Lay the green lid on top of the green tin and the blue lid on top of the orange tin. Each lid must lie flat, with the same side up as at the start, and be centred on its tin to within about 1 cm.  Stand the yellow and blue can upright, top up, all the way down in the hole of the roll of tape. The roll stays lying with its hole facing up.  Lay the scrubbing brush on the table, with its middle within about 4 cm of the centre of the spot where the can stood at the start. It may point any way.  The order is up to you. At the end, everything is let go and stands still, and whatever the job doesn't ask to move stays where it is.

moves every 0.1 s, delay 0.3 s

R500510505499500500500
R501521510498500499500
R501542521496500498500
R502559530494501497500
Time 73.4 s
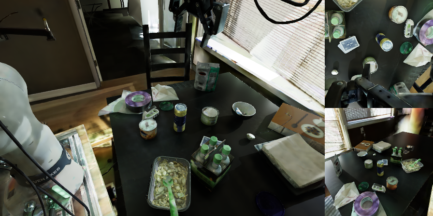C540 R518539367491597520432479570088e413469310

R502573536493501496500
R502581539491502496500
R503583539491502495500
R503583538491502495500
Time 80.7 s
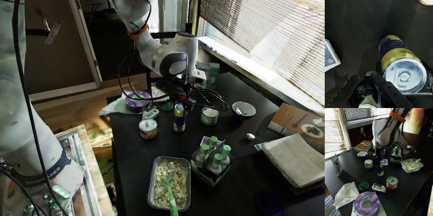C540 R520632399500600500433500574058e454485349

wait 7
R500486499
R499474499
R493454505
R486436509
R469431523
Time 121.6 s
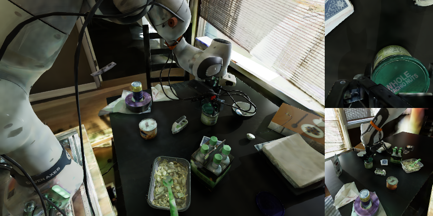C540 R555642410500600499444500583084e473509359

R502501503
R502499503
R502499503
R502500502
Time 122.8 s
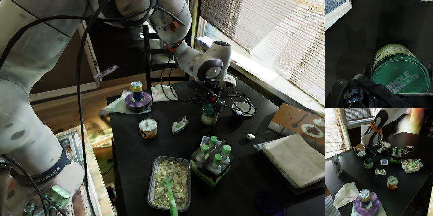C540 R556644411500600500444501583084e474511360

R499502500
R500504500
R500505500
R500504501500500501514
R500503501500500501505
R500501501500500501505
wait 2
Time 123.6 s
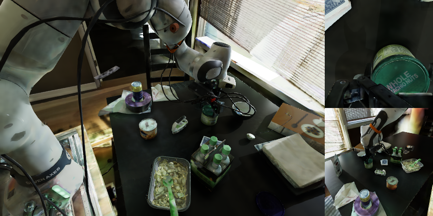C540 R556645411500600499445500583088e474512360

hold
hold
hold
hold
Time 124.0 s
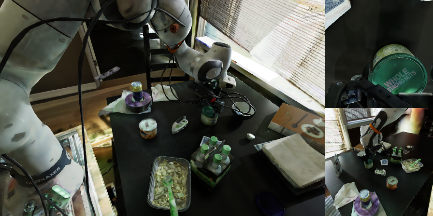C540 R557645412499600499445500583088e474512360

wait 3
R496492496
R492484493
R492476490500503500500
R492468487500506500500
R497466468500510500500
R502467449500513500500
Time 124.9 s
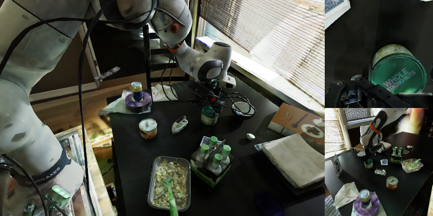C540 R557644412499600499445500583088e474511360

R507476426500514500500
R511483411499514500500
R512492404500513500500
R513497405500511500500
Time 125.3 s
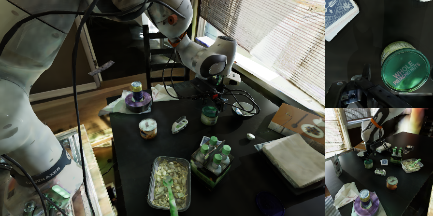C540 R559637406500600500452500588088e473507357

R513501408501508499500
R515503410501506498500
R516505412501505498500
R517506413501505497500
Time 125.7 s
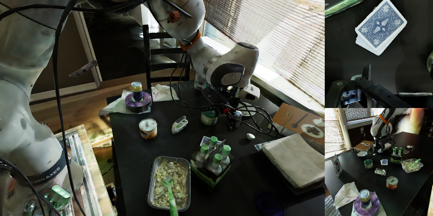C540 R566636375497600499468500595088e475503346

R519509414501505497500
R521512414500505497500
R522516415500506497500
R525518416500507497500
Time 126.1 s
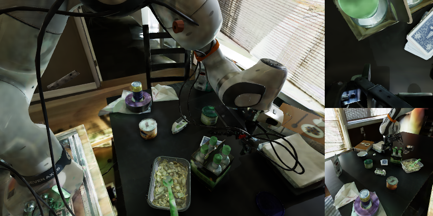C540 R572638351497600499475500597088e479503338

R527520424500508497500
R527522430499508497500
R523525448499509497500
R518527463499510498500
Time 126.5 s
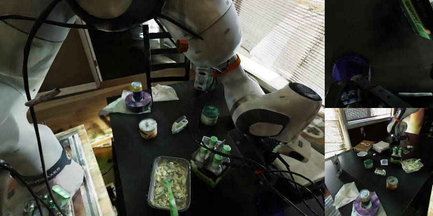C540 R577642322497600500486499599088e484507328

R513527481499506498500
R510526491499503498500
R509518497499502498500
R508510498498501497500
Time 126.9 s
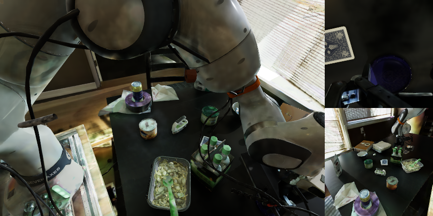C540 R581649308497600501496499600088e488513323

R508503497498501497500
R507500497498500497500
R506499497499500497500
R505499497499500497500
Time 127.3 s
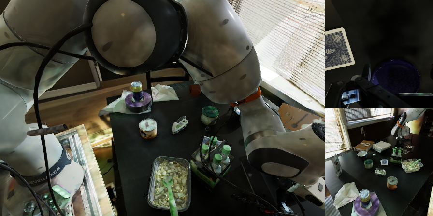C540 R582654308497600501496499600088e490517323

R504500497
R502500498
R500501498
R498501499
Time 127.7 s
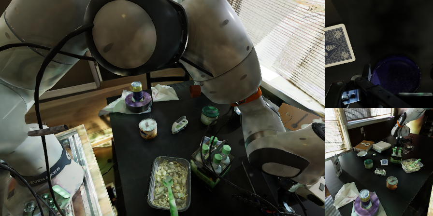C540 R583654308498600501497499600088e490518323

R498500499
R498500499
R498499499
R498499500
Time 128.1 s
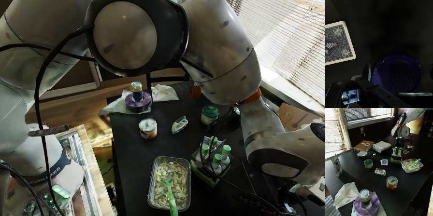C540 R584654308500600500497500600088e490518323

R498499500
R498499500
R498499500
R498499501
R499498501
R499498501
R499498501
R499498501
R499498501
R499498501
R499498501
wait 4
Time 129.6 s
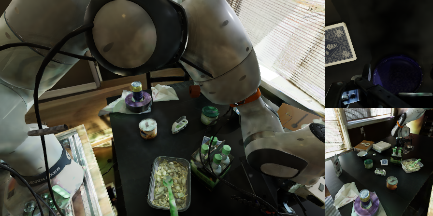C540 R583654308500600500497500600088e490518323

hold
R500503500
R500506500
R500508501
R500510501
R501512501
R502513501
R502515501
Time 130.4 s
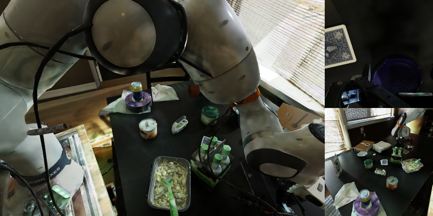C540 R583654308499600500497500600088e490517323

R503516502
R503515502
R504514502
R505514502
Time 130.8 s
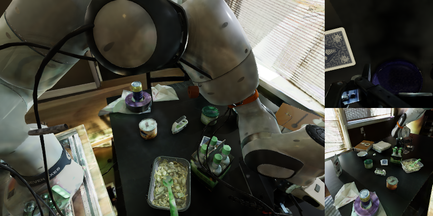C540 R582656308499600500497500600088e490518323

R505514501
R506514501
R506515502
R507515502
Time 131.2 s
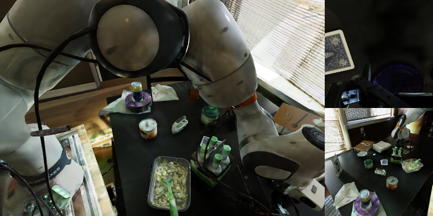C540 R581658308499600500497500600088e491519323

R507515502
R508515502
R509515502
R509515502
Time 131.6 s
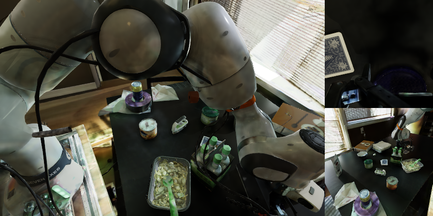C540 R581660308499600499497501600088e491520324

R510515502
R510516502
R511516502
R511516502
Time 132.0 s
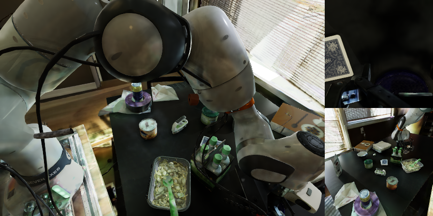C540 R580661308499600499497501600088e492521324

R500500500500500500500
R500500500
hold
hold
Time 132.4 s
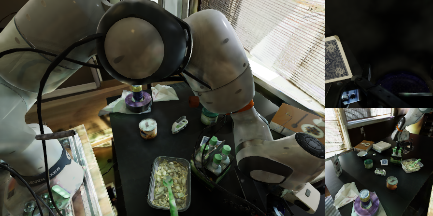C540 R580663308499600499497501600088e492522324

R503500501
R506501501
R509501501
R512501502
R514501502
R515502502501500500500
R514504501
R514505501
R511507501
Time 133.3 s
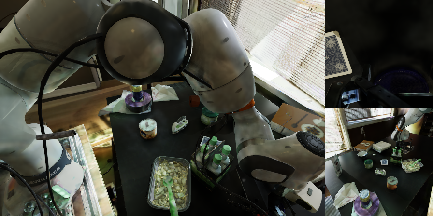C540 R582661308500600499497501600088e492522324

R509508500
R507508500
R506508499
R506508499
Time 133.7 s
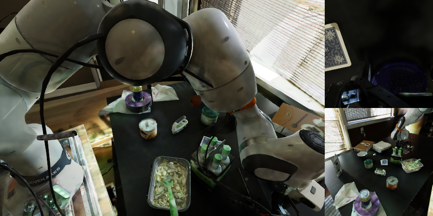C540 R584661308501600499497501600088e492522324

R507506499
R508503499
R508500500
R505500501
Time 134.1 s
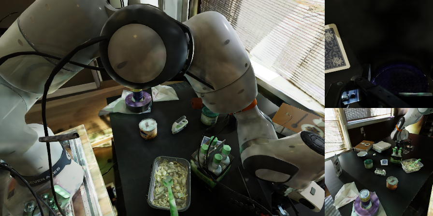C540 R584662308499600500497500600088e493524324

R502500501
hold
R499500502
R499500502
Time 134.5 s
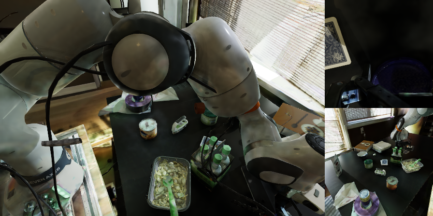C540 R586663308499600500497500600088e493526323

R499500502
R499500501
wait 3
R498499500499500500469
R498499500499500500469
R498501500499499500472
R497501499499499500473
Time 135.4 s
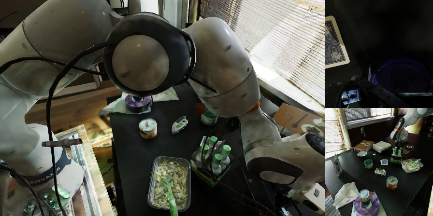C540 R586662308499600500497500600085e493526323

R497490499499499500473
R497478499
R496456500499496500490
R494433502500493500490
R486414506500490501490
R478402510500488501490
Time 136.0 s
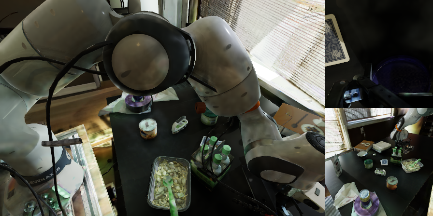C540 R587661308500600500496500600084e492523323

R466402517500485501490
R455406521500484502490
R442417529500483502490
R433427533500483502490
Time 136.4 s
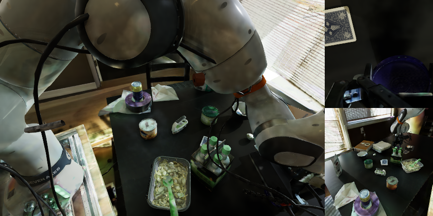C540 R588642310501600500489501599084e487512323

R424442539500483501490
R417453543500483501490
R413466545501484500490
R413476546501485499490
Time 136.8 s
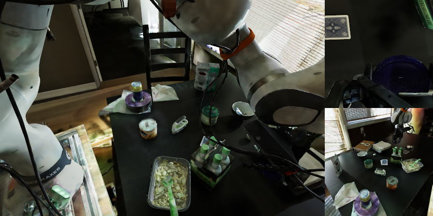C540 R575617321500600499473501596084e472492325

R414486546501486498490
R416493547501488498490
R418497548501489497490
R420499548502490497490
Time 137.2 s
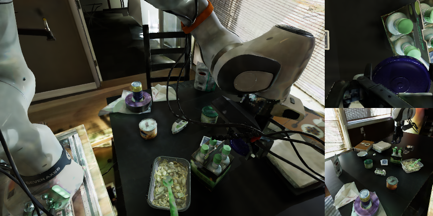C540 R553610335497600499459500591084e456480327

R422499548502491497490
R423499547502492497490
R425500546502493497490
R426502546502493496490
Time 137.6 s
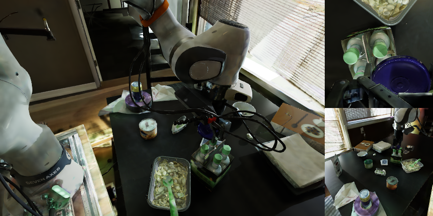C540 R530612351497600498449500586084e443474327

R427504546502493496490
R428507546502493497490
R430511545502492497490
R432515545502491497490
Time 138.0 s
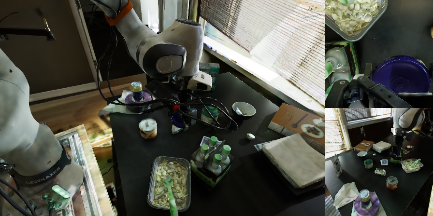C540 R508615366497600498441500581084e434471327

R440522540502491498490
R448527535502490498490
R464533525502490498490
R477538518502490499490
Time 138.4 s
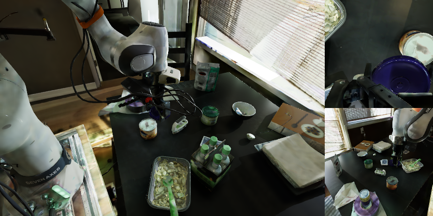C540 R487620381498600498433501574084e429470329

R490535510502493499490
R498531506502496500490
R503521504
R505511503
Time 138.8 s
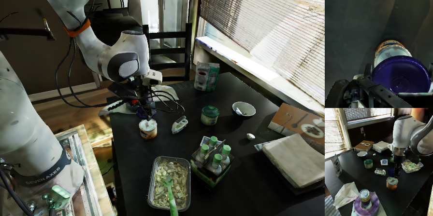C540 R477628387499600498426501567084e431472334

R508504504
R509500504
R509498504
R509499503
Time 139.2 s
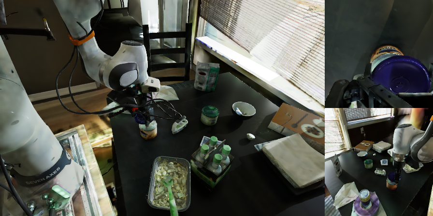C540 R474635387498600499425500566084e437474339

R507499502
R505500501
R502501501
hold
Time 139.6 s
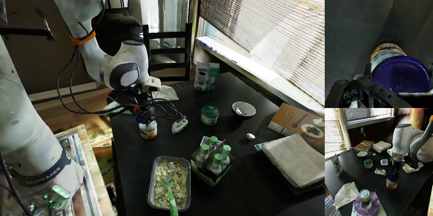C540 R476634388499600500425500566084e437474339

hold
hold
hold
hold
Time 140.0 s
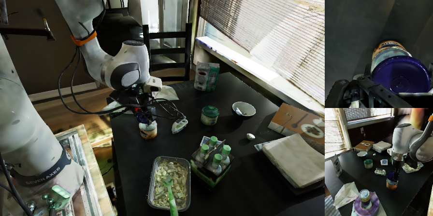C540 R477634388500600500424500566084e437475340

hold
R500502499
R501505499
R500506499
R500508499
R500509500
R501508500
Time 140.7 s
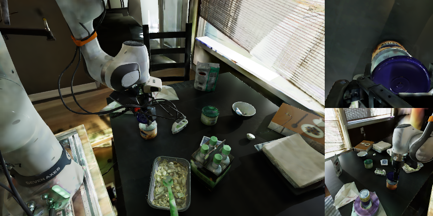C540 R477635388500600500424500565084e438475340

R501509500
R501509500
R501508501499501500490
R500509501
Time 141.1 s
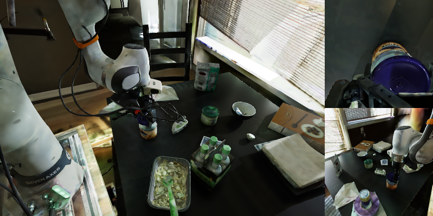C540 R477637387499600500424499565084e440476342

R500509501
R500508501
R499508501
R499509501
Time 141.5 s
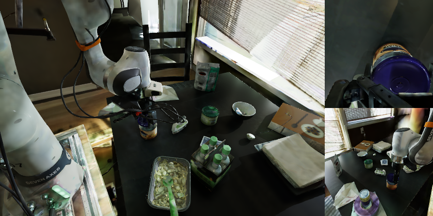C540 R477640387499600499424500564084e442477344

R499508501
R499508501
R499509501500503499490
R498507501500503499490
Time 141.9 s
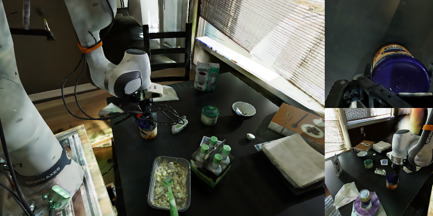C540 R477642387499600499423500564084e443479346

R498505502500503500490
R498502502
R499500502
R499499502
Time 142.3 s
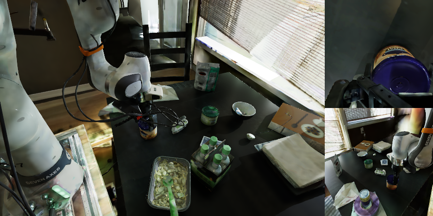C540 R477644387500600499423500564084e445480347

R498500501
R498500501
R498500501
R498500500
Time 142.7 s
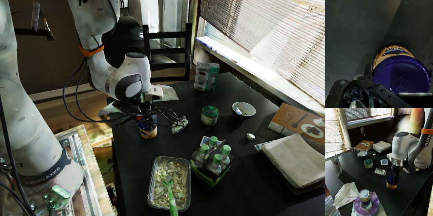C540 R478644387500600499424500565084e445480348

hold
hold
hold
hold
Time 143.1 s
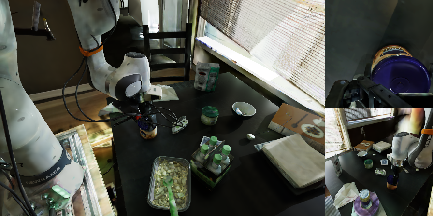C540 R477644388500600500425500566084e445480348

hold
hold
hold
R500501500
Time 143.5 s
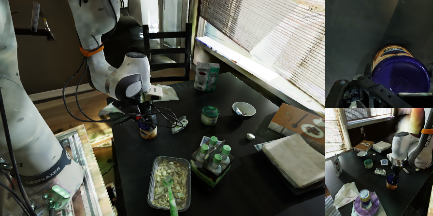C540 R477644387500600500425500566084e445480348

R501503501
R501503501500500500514
R501503501
R502502502
R502501503
R503501503
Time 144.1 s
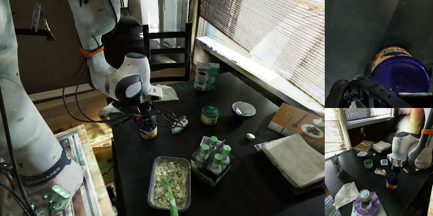C540 R477645387499600499425500566088e445480348

R503500503
R502501503
R502501502
hold
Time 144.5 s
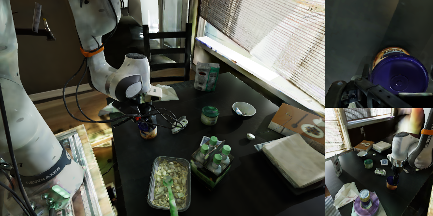C540 R477645387499600499425500566088e446481348

hold
hold
R500499500
R497492496
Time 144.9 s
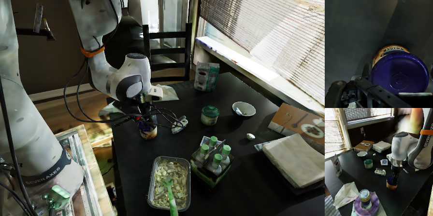C540 R477645388499600500425500566088e446481348

R493484492
R490467489
R487451485
R485440482
R485434480
R485438480
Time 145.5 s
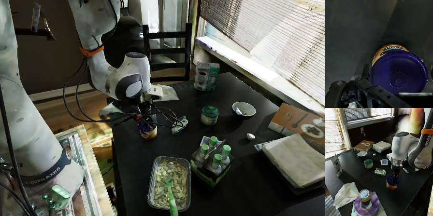C540 R477642388500600500425500566088e442478345

R485445480
R486457481
R487467483
R488479486
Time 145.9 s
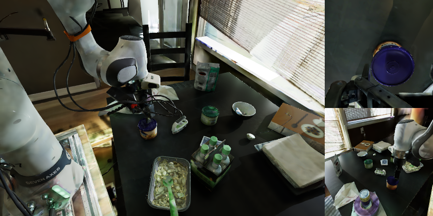C540 R476628386500600500426500567088e431472334

R489487489
R490493491
R490496492
R491496493
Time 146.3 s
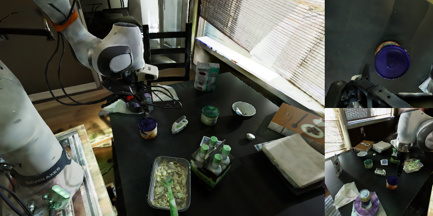C540 R475619384502600500426501567088e422469325

R491496493
R493496494
R496496496
R498497497
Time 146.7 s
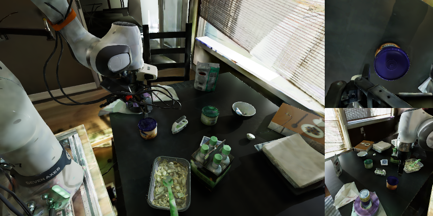C540 R473619383500600500426500567088e420469324

R500498498
hold
hold
R501502501
